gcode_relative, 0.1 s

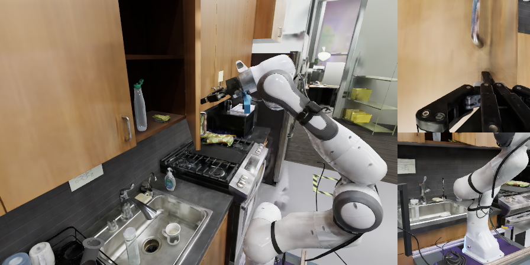R 310 -78 707, 87 23 -43, -28 96 -4, 0. Camera -61 615 877, 46 -81 -36, -87 -49 0

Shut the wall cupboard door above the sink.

G91 G1 X22.8 Y12.7 Z-0.1 A0.0 B0.0 C-1.3 S0.0
